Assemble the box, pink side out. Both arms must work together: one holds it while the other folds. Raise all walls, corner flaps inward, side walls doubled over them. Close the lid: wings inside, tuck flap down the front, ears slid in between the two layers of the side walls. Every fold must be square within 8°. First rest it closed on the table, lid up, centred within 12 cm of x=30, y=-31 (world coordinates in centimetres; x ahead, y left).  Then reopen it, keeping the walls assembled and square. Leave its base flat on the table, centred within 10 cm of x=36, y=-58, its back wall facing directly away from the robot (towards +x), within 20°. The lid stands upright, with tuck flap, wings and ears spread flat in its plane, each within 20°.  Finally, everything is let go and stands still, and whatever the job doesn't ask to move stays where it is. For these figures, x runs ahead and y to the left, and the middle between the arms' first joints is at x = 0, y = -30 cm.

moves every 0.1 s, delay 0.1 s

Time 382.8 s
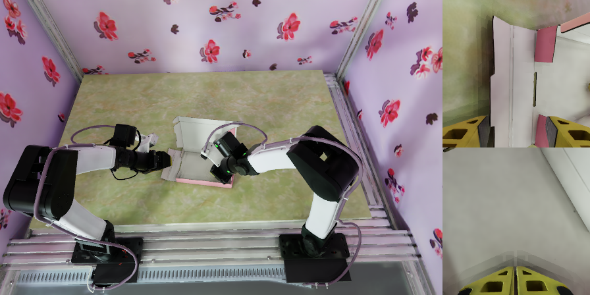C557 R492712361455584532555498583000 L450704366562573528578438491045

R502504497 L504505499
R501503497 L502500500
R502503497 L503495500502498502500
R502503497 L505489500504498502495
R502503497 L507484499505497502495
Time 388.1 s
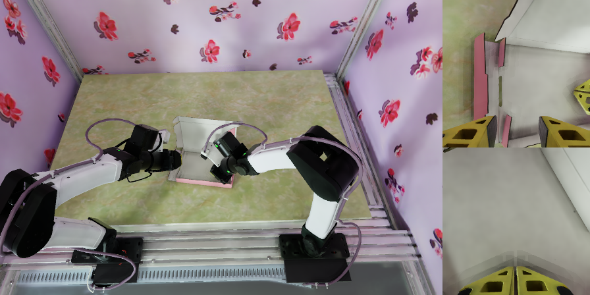C557 R492712361455583532555498583000 L459693364542579545591460485034

R502504497 L480511502502496536500
R502504497 L479509503503496536500
R502503497 L479508503503496534500
R502504497 L480507503503496531500
R502503497 L480508503502496525500
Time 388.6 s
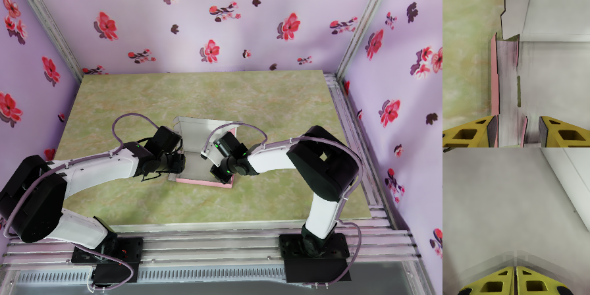C557 R492712361455583532555498583000 L459696364514586548598493484034

R502503497 L481510503502496519500
R502503497 L483509503501496514500
R502503497 L487508503501497511500
R502503497 L489507502500498509500
R502503497 L490505502500498508500
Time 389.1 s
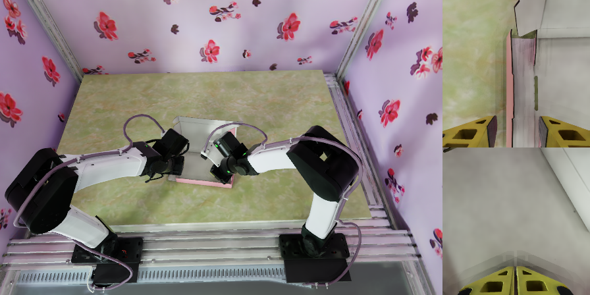C557 R492712361455583532555498583000 L457699364502587549599505486034

R502504497 L491504502501498508500
R502504497 L492504501500499508500
R502503497 L492504501500499508500
R502504497 L491504501500498507500
R502504497 L493503501500499506500
R502503497 L495500501501499505500
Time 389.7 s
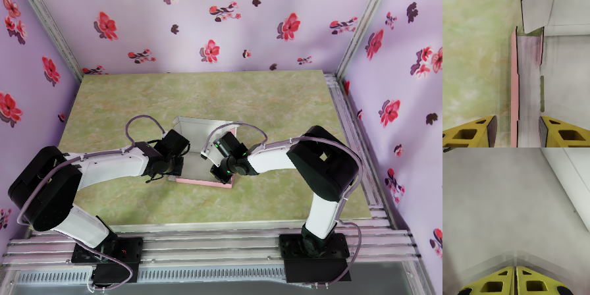C557 R492712361455583532555498583000 L455700365499587550599509487034

R502503497 L497499500500500503500
R502504497
R502503497
R502504497
R502503497
